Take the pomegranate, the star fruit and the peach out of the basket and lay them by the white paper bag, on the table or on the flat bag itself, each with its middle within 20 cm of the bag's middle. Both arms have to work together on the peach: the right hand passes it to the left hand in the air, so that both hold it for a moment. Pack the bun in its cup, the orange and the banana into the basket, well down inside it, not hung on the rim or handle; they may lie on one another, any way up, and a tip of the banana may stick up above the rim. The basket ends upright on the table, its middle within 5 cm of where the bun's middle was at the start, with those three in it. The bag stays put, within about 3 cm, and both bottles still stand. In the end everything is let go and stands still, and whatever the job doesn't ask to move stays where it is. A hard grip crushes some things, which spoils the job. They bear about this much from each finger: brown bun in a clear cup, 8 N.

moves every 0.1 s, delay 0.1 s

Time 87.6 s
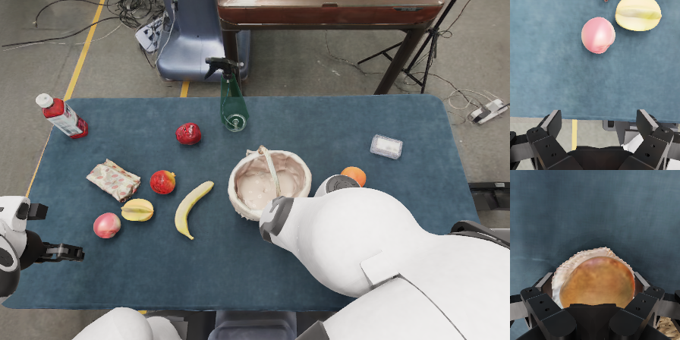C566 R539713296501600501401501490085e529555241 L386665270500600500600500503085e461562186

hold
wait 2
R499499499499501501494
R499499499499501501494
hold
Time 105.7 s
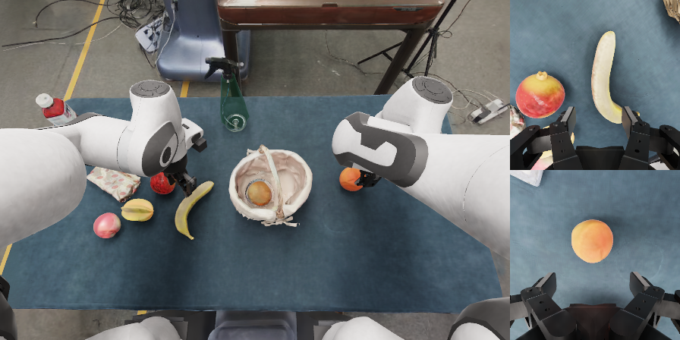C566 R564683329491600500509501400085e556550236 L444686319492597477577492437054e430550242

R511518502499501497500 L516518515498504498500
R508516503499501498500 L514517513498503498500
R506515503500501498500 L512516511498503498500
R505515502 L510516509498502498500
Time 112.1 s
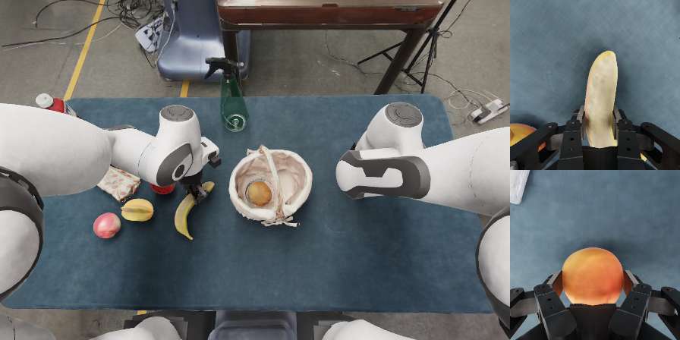C566 R570704331500600500508500400067e570558251 L448709318491596475570488430027e424560262

R499500498 L501503502
R499500498 L501503502
R499500498 L501503502
R499500498 L501503502
R499500498 L501503502
R499500498 L501503502
R499500498 L501503502
R499501498 L501503502
R499501498 L501503502
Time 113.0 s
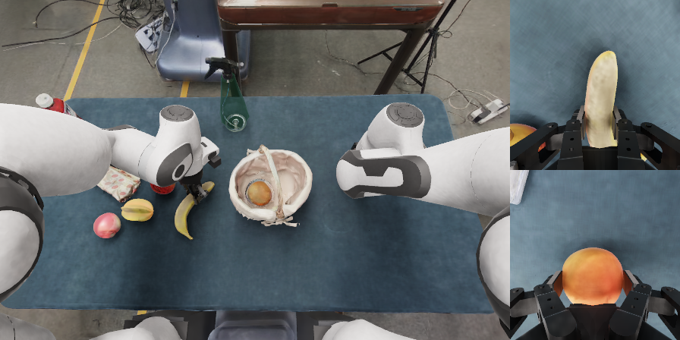C566 R570704331500600500507500400067e570558251 L448709318491596475570488430027e424560262

R499501498 L501503502
R499500498 L501503502
R499500498 L501503502
R499501498 L501503502
R499501498 L501503502
R499500498 L501503502
R499500498 L501503502
R499492498 L501494502
R499484498 L501485502
R495472497500500501490 L502479501499494500490
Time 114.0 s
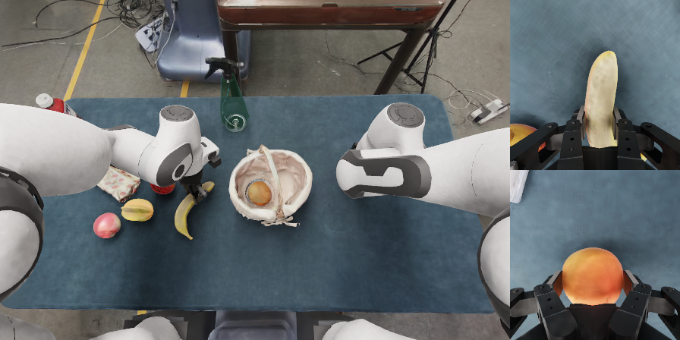C566 R569704330499600500508501400067e569557250 L448709319491596475570488430027e424559262

R495459496500499501490 L503474499499488500490
R492449494499498501490 L504470494499483500490
R490443491499498500490 L504468491499479501490
R492450490499498499490 L503471489498482501490
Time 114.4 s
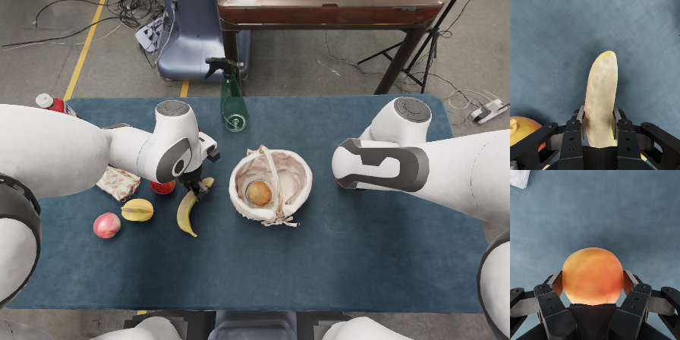C566 R564695331492600501508502400067e564554245 L449704320495597475579489440027e425558259

R488451489499498499490 L502473486498482501490
R484453487499497501490 L503474483498482501490
R487459489 L502478483498485501490
R482459489499497501490 L503477481498483501490
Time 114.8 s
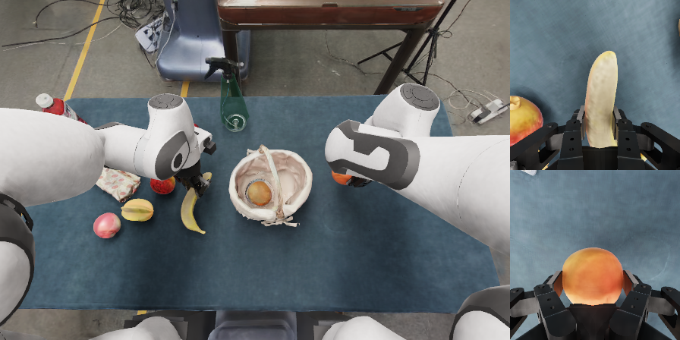C566 R559685329489599501510502400067e556550237 L450700320498597474587489453027e426556255

R477458489499497502490 L504475480498481501490
R478463491 L503477481498483501490
R473462492500497502490 L503476481498483501490
R468462492500497503490 L504475481498481501490
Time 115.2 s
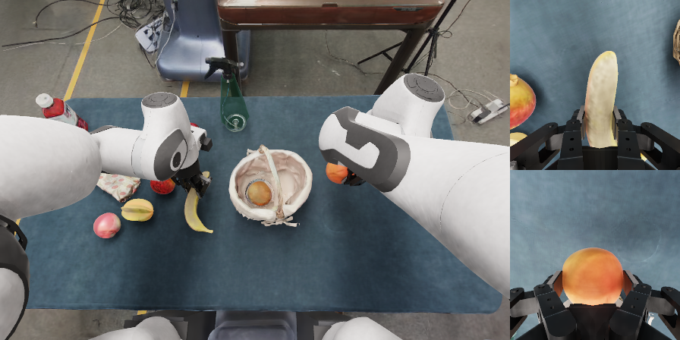C566 R553677327485599500511502401067e549549230 L452696318502597474594490468027e428554251

R475469493500498503490 L503479482498486501490
R471470493500497503490 L504478481498483501490
R467472494500497505490 L506476479498480501490
R459475494500496506490 L507475478498478500490
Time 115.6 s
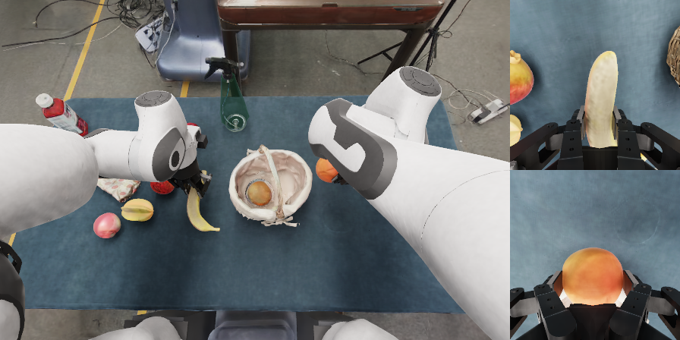C566 R543671325480598500513503401067e543548224 L453692316506597475599490487027e430552245

R454478495500496507490 L507474477499478501490
R452485495500496507490 L508473476499476501490
R452491496499495508490 L509473475499475501490
R455501496499495508490e505500504 L509474475499475501490
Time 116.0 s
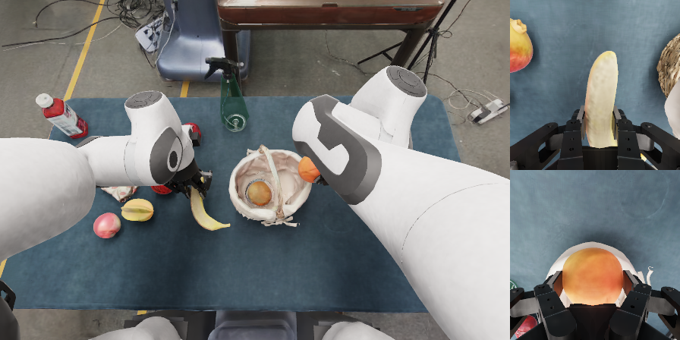C566 R532669324474596500515504401067e541548222 L455688313511596476599491508027e432550239

R457509497499495509490 L509475476499477501490
R463519499499495507490 L510475476499476502490
R470525503500495505490 L511476476499475501490
R477530506501494502490 L512477476499476501490
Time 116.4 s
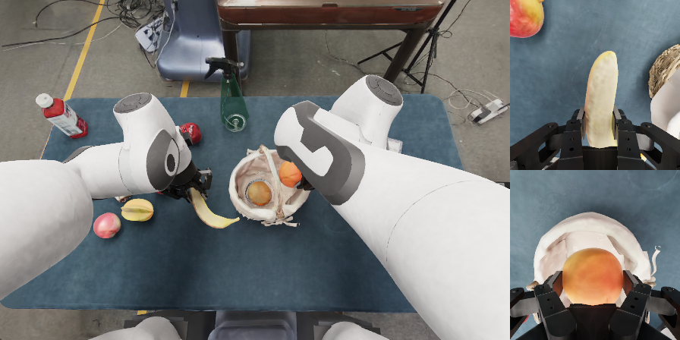C566 R519674322467594498519504402067e543549226 L458682309516597480593492535027e436548229

R481532509502494499490 L512478476499477501490
R485530510503495496490 L512479476499476501490
R488528511504495493490 L513479476500475501490
R490525512504497491490 L513480477500476501490
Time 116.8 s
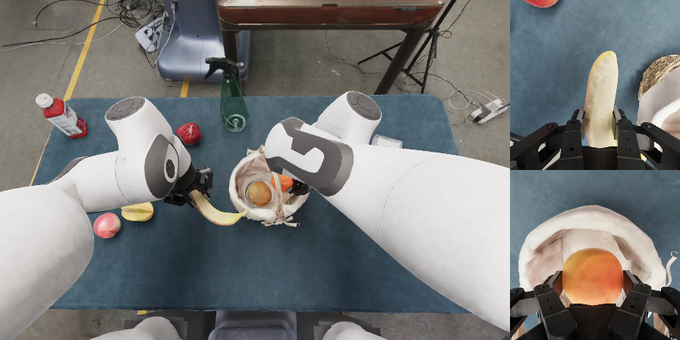C566 R516684323469595499524506403067e548550234 L461677306519597483582493557027e439548219

R490524513505498491490 L513481477500476501490
R491520513505499491490 L513482477500475501490
R492518512505500492490 L513483477500474501490
R494515511505500493490 L513485477500473501490
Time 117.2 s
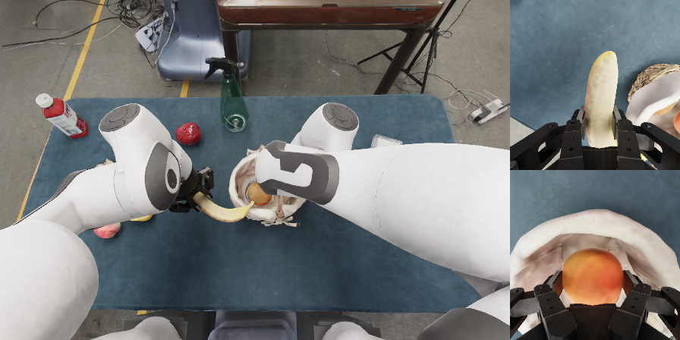C566 R514692324478597502527508404067e550552242 L464673303522597489565494576027e442549209

R496513511505501493490 L513486478500473501490
R497507510503501495490 L513487479500473501490
R497503509502501497490 L513489480500472501490
R498499509502501498514 L513490480500472501490
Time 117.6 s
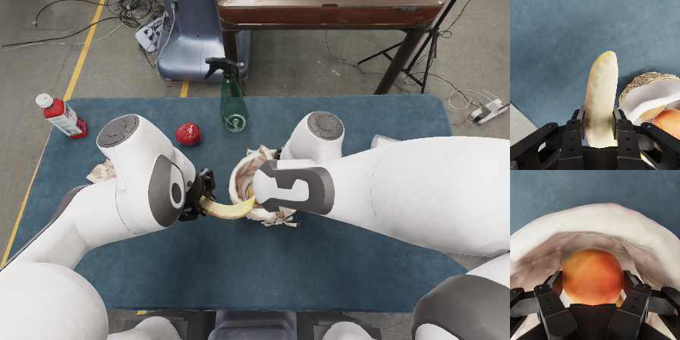C566 R514696325482598505528510404067e552553246 L468670300522597495541495591027e446552199

R499497509502501498511 L513492481500475501490
R499497509501501498511 L510494483500480501490
R499497508501501498505 L509495485501483500490
R499497507 L509497486500485500490
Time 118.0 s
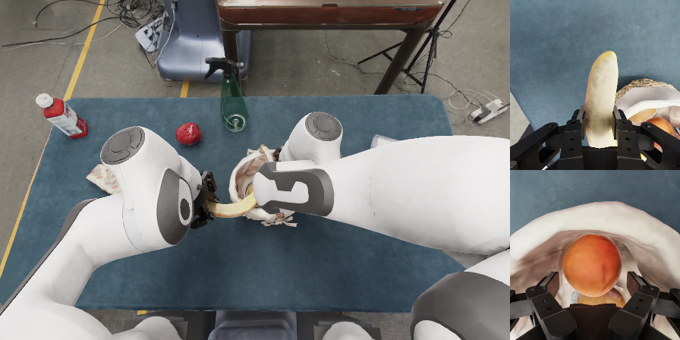C566 R514696325483598506527510404078e551553246 L471669298522598499522496598027e448554192

R498497507 L509497486500485500490
R498498505 L507498488500489500490
R498499503 L507498488501490500490
L507498489501490499490
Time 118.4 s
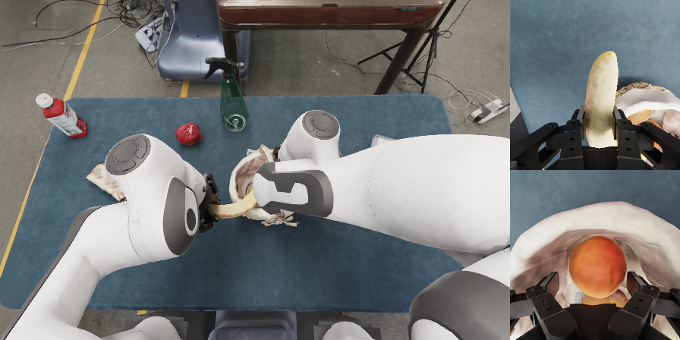C566 R513695327484599507527511404078e551553246 L473668296521598502508496600027e449556188

L506499489501492499490
L504499490501495499490
L502500491
L502500492
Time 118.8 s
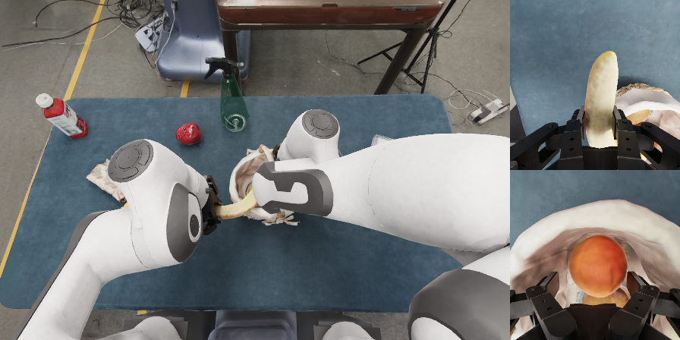C566 R513695327484598507527511404078e551554247 L474668295521598504501496600027e450558185

L502500493
L502500493
L502500493
L500500494
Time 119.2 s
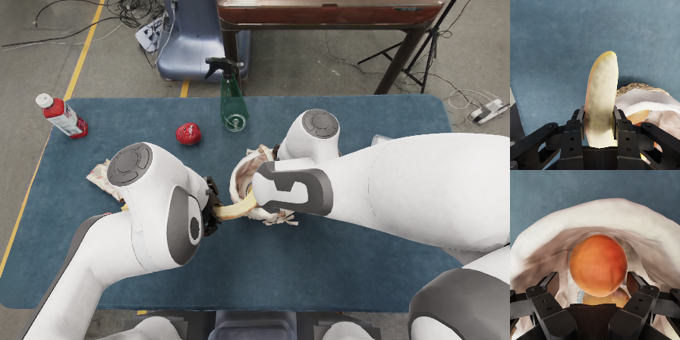C566 R513695327484598507527511404078e551554247 L474668295521598505500495600027e450559183

L500499496
hold
hold
hold
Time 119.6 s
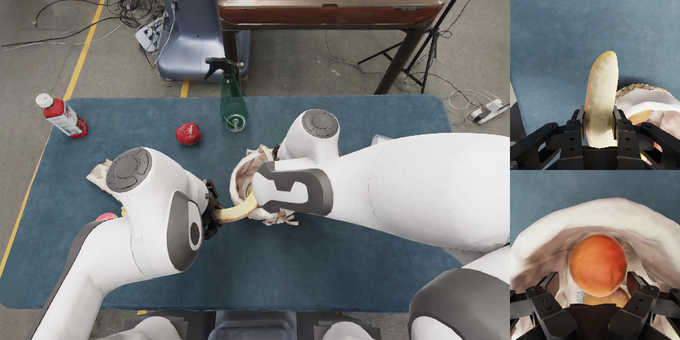C566 R513695327484598506527511404078e551554247 L474668293521598505499495600027e451560181

hold
hold
hold
hold
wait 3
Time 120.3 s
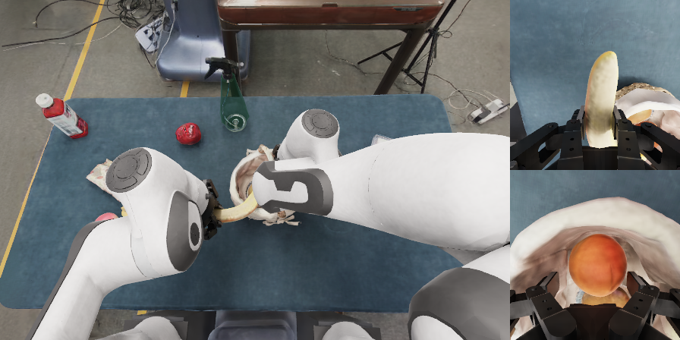C566 R513695327484599506527510404078e551554247 L474668293521598505500495600027e451561181

hold
L500500502
L500499502
L500499503
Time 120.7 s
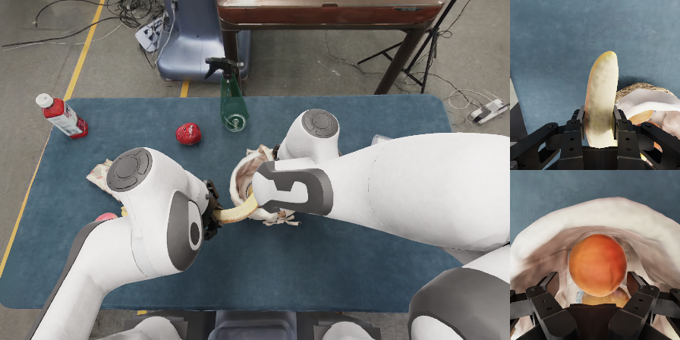C566 R513695327484599506527510404078e551554246 L474668293521598504500495600027e451560181

L500499503
L500499503
R501492498498499503500 L500498503
R502484496496499506500 L500499503
R502475495495500509500 L500499502
R504468494495500510500
R505460492495501511500
